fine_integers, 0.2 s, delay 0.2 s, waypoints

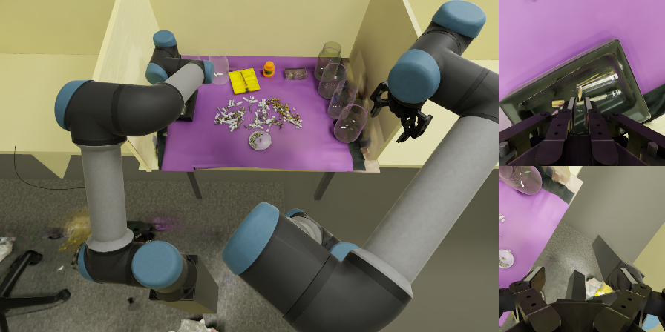R 301 -334 425, -3 1 -100, -85 -52 2, 85. L 723 312 60, -1 0 -100, -87 50 1, 11. Camera -152 11 1017, 49 0 -87, 1 -100 1
30080,-33398,42532,27383,-15332,-540,8490,72302,31246,6036,15712,-27119,-136,1120

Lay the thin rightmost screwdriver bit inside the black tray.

30125,-33446,42563,27362,-15380,-554,8495,72412,31235,7681,15812,-27140,-42,5123
